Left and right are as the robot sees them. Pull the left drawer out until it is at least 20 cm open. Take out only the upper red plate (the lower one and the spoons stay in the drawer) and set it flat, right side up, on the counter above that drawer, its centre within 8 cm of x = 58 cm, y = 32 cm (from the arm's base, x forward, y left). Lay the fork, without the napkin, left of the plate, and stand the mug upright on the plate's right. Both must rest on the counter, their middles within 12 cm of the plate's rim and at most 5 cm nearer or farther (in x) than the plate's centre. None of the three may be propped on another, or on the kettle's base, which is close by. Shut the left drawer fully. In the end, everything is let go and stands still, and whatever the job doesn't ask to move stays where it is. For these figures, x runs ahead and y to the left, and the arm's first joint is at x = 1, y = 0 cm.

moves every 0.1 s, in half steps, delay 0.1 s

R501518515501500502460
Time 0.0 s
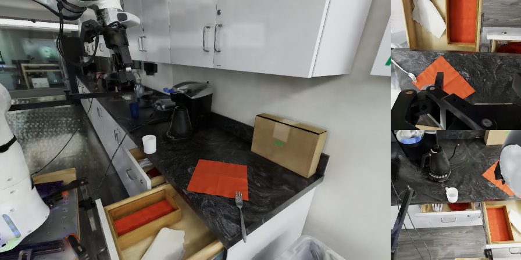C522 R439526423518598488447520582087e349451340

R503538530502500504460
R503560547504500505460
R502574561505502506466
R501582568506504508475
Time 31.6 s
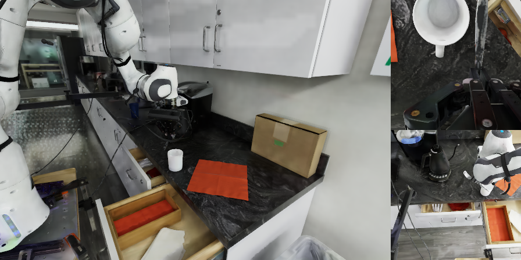C522 R467599467500599513402497518007e421462380

R468526558501504493493
R468528564501504493493
R472528571501504493493
R468530582502506495493
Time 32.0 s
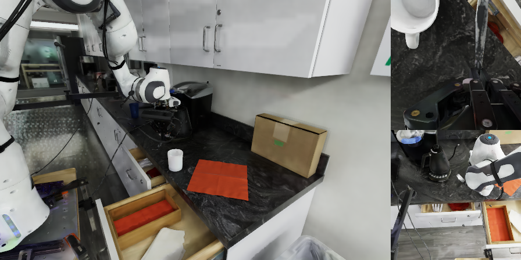C522 R459602474500599513402498518007e419464385

R480526574502506495493
R484528583502504495493
R485530589502504495493
R482534602502504495493
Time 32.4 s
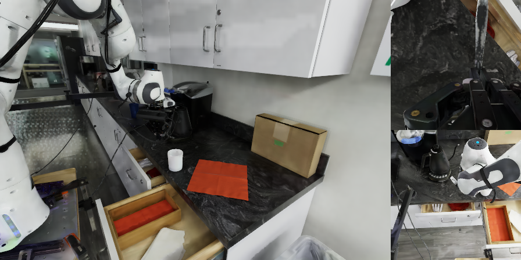C522 R452605482500599513402498519007e419467390

R489530585500504496493
R489532589500504496493
R490534591499506494493
R487536599497506495493
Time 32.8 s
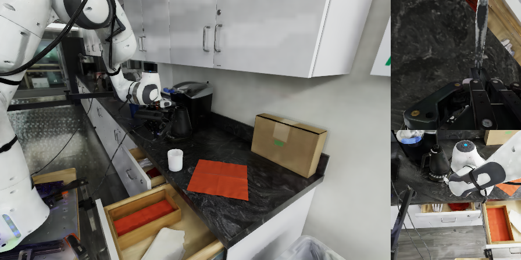C522 R447607492500599515402497519007e419471396

R492532581497504495493
R490532587497504495493
R489534589497504493493
R487536599497506493493
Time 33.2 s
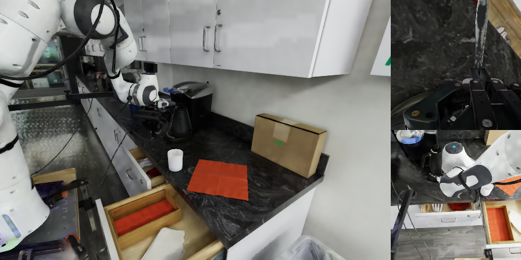C522 R442610502500599515402497519007e418476402

R493532583497504493493
R489538585497504493493
R493540583497506493493
R495542582497506493493
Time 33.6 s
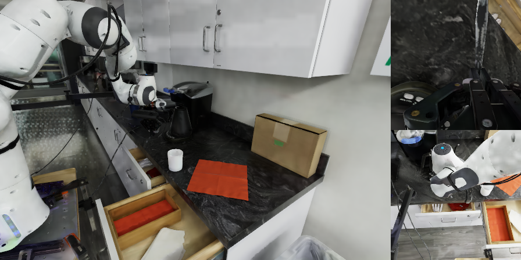C522 R437613512500599515402497520007e417482408

R498538574497506493493
R505544557497504493493
R513548542497504493493
R517548532497504493493
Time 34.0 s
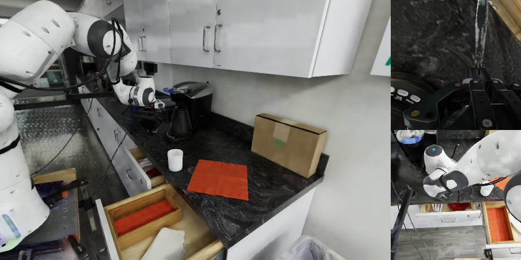C522 R434617520499599515402496520007e416488413

R518546525496504491493
R517540523498504490493
R515536522498504490493
R515532522498504492493
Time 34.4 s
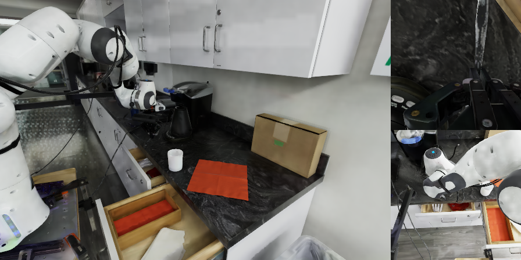C522 R434621520499599514402496520007e417492415

R514532520498504492493
R516530519500504491493
R516526519500504491493
R514520520500504491493
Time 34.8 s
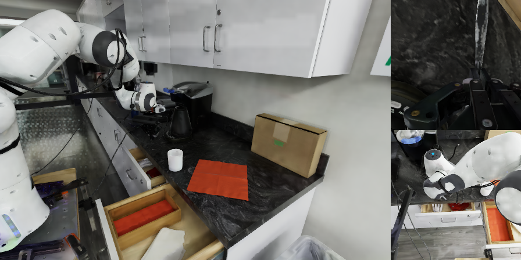C522 R434624520499599513402496520007e417494416

R515516522500504491493
R515516522500504491493
R514516520500504491523
R510514517501504493523
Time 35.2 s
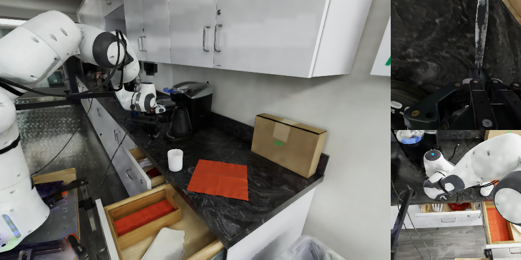C522 R435624521501599513402498521008e417495417

R506512513500502496521
R504506509501502497513
R504502503
hold
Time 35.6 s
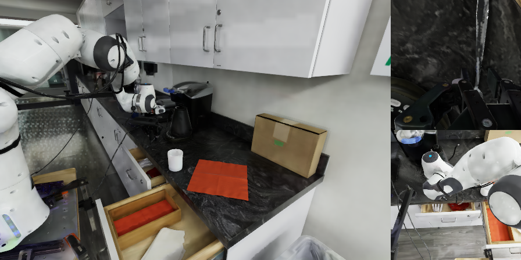C522 R436626523503599513403500522030e416497418

R501498497
R500496496
R498498496
R498498496
R498498496
R498498496
R498498496
R498498496
R498498496
R498498496
R498498496
R498498496
R498498496
R500496496
R501496497
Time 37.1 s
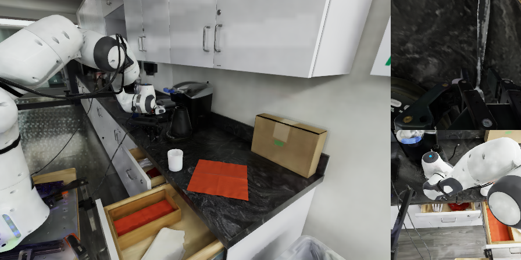C522 R436626523503599514403500523030e416497418

R501496497
R499496498
hold
hold
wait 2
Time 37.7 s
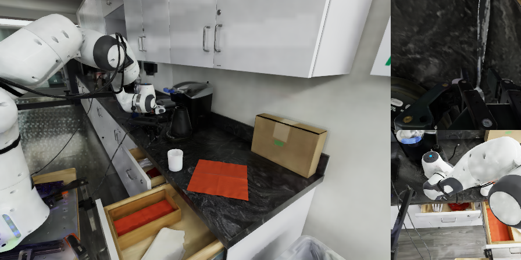C522 R436626523504599514403500522030e416495417

hold
R497478499
R497454499
R482448475499514503500
R464448453500528504500
R449468429499542507500
R439484418502548508500
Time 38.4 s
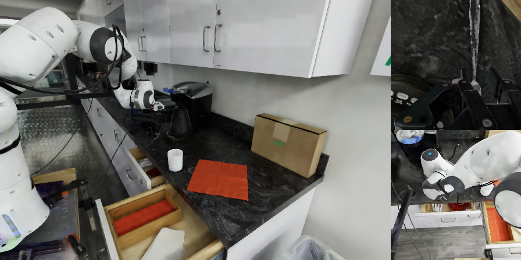C522 R433619520504599514405499532030e414489415

R438496412502550508500
R441500413503552507500
R442498415503552505500
R443496418503552505500
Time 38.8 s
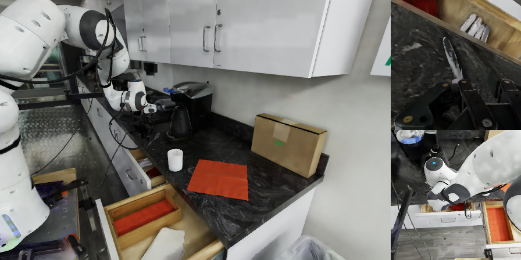C522 R424620508503599515416495554030e409481412

R447506426502552504500
R452518432501552502500
R467542454497546499500
R479560475496538497500
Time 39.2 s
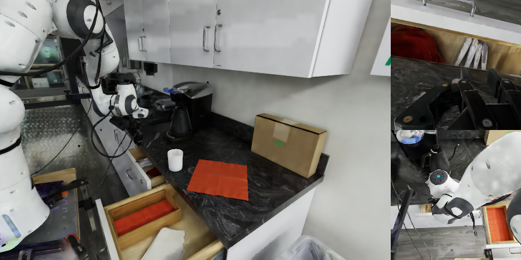C522 R417623497506599514432494573030e403477411

R494570496496530497500
R502574513496522497500
R506572522496516497500
R507566528498510496500
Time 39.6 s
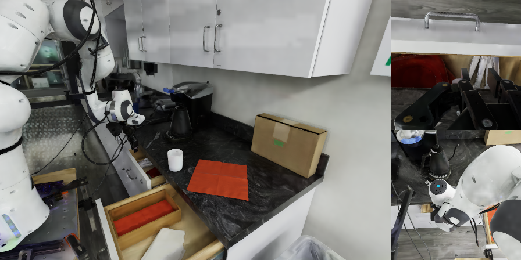C522 R415631493508599510441497581030e399479415

R506558531498506496500
R506550531498504496500
R503544530
R505538529
